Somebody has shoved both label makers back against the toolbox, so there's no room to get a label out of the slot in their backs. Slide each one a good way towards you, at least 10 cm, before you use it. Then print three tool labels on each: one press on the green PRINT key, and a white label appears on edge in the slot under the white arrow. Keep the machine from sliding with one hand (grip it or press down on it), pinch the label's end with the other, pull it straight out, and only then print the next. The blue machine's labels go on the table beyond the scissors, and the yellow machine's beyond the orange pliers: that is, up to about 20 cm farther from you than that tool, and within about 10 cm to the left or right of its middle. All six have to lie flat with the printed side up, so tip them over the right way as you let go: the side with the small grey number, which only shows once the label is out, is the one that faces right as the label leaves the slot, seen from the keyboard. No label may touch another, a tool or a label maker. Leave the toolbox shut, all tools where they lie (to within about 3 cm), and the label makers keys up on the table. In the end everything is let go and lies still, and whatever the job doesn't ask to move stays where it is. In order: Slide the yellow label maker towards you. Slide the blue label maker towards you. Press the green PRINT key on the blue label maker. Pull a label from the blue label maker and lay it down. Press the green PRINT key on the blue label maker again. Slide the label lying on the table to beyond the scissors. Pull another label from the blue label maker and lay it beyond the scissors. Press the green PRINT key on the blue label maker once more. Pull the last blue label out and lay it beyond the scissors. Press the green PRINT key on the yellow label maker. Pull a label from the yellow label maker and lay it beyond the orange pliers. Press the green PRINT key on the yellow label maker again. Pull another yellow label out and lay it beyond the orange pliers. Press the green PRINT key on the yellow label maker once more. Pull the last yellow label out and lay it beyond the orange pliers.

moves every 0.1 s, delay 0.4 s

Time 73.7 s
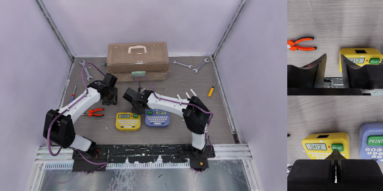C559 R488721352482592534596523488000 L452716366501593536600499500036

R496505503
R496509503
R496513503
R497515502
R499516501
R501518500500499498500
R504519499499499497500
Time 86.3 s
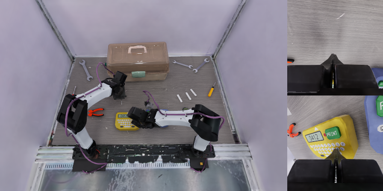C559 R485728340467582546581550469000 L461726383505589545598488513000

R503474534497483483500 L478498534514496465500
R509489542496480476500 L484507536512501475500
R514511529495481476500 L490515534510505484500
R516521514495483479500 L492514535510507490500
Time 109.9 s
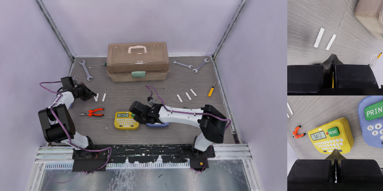C559 R490718343470584546581548466000 L419723387532572561567437539000

R568498516502491484508 L492523512504505496500
R568500515502491483512 L503520505503505496500
R566499515502490484507 L506516503502504496500
R565498515502490484512 L507515501501504495500
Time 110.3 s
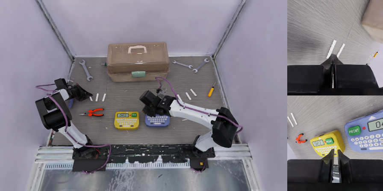C559 R504710351474584548583545466011 L409732392538569561563432537000

R564498515502489484508 L508515499500503495500
R564498515502489484512 L508512497500503495514
R563498515502489484507 L507509496499503495511
R563498515502489485512 L507508495499503494520
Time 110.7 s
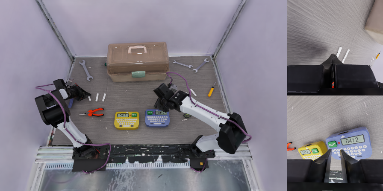C559 R524710358484586549589534469024 L406735395538568563564432534000

R562497516503488485508 L507506494499503494510
R561497516503488485512 L506505493498503494510
R560495518504488485507 L506503493498503494500
R557494521504488486511 L505499492498503494500
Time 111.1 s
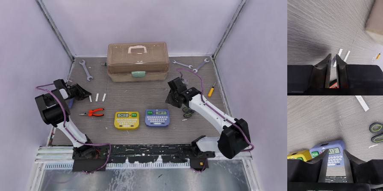C559 R544710364494586550593523472038 L406736396538567564565432533013

R555493522505488486507 L503495493498503494500
R543494520504489489507 L502483489499503498505
R531495518504490491500 L501472486499504502505
R516495514503491494500 L510465478499506513511
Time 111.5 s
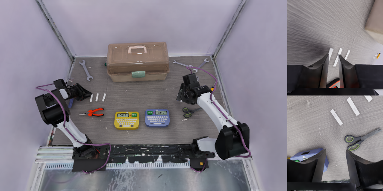C559 R563711369503587550596511476051 L406736395539567563565431533024

R507493512504493496500 L516464473499507522508
R503492510504495497500 L522470468497507529514
R502493509504496498500 L530481462493508531509
R502493508503497499500 L527493457489506532514
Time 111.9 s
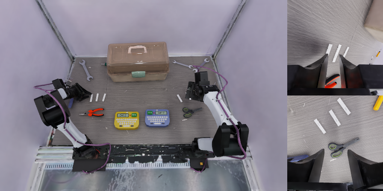C559 R577711373508586551598502480059 L406732393539568562566433533029

R502493508503497499500 L521498456488504533508
R502494507503498499500 L515500457488502532512
R502494507 L512499459488501532507
R501495505 L505504465489500526507
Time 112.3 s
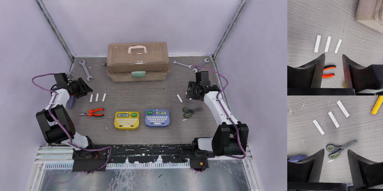C559 R578711374508585552599500484059 L413714388522573565586454522045

R500495504 L499508471489498521500
R500496503 L492512480490497514500
R500498501 L491514486491496509500
L493512491493497505500
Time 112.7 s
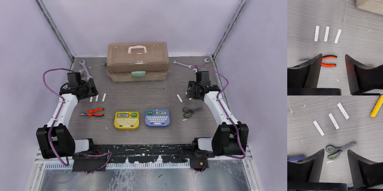C559 R578710375508584553599500486059 L422707379504578563597482516058

L497511493495499502500
L498510495495499501500
L499510495495499501500
L499510496496500501500
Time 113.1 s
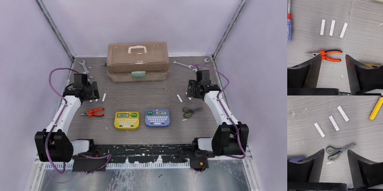C559 R578709376508583555599500487059 L422707374492580559598497518059

L500509497496500500500
L501508498497500500500
L501507498
L501504498
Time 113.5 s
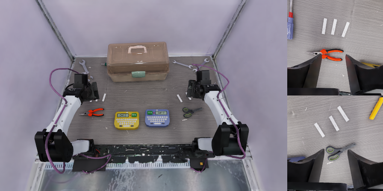C559 R578709376508583555599500487059 L421707374490581558598498519059

L501503498
L500502499
hold
hold
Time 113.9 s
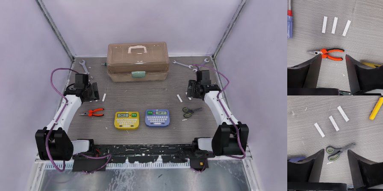C559 R578709376508583555599500487059 L421709373490582556598499519059

hold
hold
hold
hold
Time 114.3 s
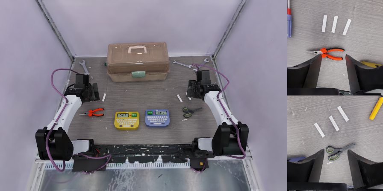C559 R578709376508583555599500487059 L421710373490583555598499519059

hold
hold
hold
hold
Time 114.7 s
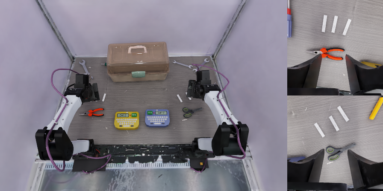C559 R578709376508583555599500487059 L421710373490583555598499519059

hold
hold
hold
hold
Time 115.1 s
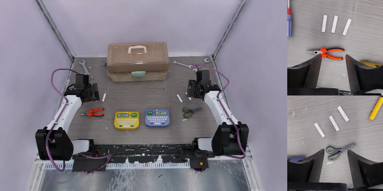C559 R578709376508583555599500487059 L421710373490583555598500519059

done
